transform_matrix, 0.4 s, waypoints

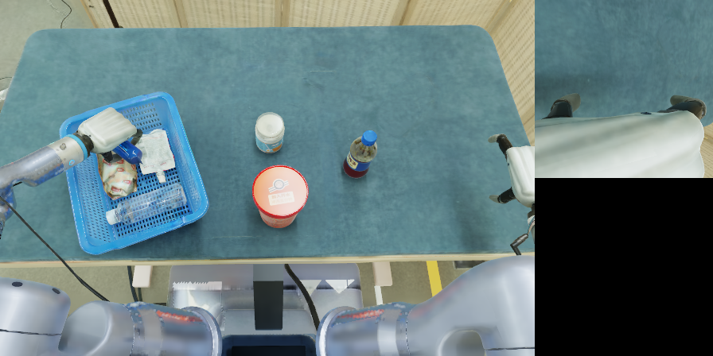R 325 -456 174, 45 12 -88, 89 6 46, 104, tips -5 74 138, -12 162 141, -21 84 90, -36 87 74, -51 84 64. L 434 340 55, -5 -10 -99, 78 -62 2, 29, tips 9 95 117, 29 121 145, 29 83 90, 42 89 75, 56 85 62. Camera -17 8 841, 43 -1 -90, 0 -100 1
right matrix: -0.107 0.885 0.452 0.325 0.991 0.059 0.119 -0.456 0.078 0.461 -0.884 0.174; gripper: 0.104; thumb: -0.005 0.074 0.138; index: -0.012 0.162 0.141; middle: -0.021 0.084 0.090; ring: -0.036 0.087 0.074; little: -0.051 0.084 0.064
left matrix: 0.623 0.781 -0.050 0.434 0.775 -0.625 -0.099 0.340 -0.108 0.023 -0.994 0.055; gripper: 0.029; thumb: 0.009 0.095 0.117; index: 0.029 0.121 0.145; middle: 0.029 0.083 0.090; ring: 0.042 0.089 0.075; little: 0.056 0.085 0.062

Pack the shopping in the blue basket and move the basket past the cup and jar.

left matrix: 0.628 0.776 -0.054 0.434 0.770 -0.630 -0.105 0.337 -0.115 0.024 -0.993 0.052; gripper: 0.071; thumb: 0.012 0.086 0.128; index: 0.030 0.137 0.148
